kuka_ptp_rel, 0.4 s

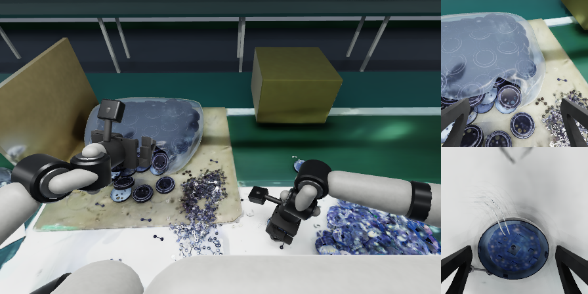R joints -29 47 -67 -118 41 70 6, 335 -107 18, 5 8 -100, 87 -50 0, 81. L joints 52 79 65 -147 93 30 16, 455 273 236, 85 -18 -50, -20 -98 0, 89. Torso joints 649. Base. Camera 65 59 622, 69 0 -72, 0 -100 0

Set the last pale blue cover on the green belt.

R: PTP_REL {A1 0.25, A2 -0.29, A3 -0.06, A4 0.46, A5 -0.46, A6 -0.67, A7 -0.20}
R: GRIP(51.7)
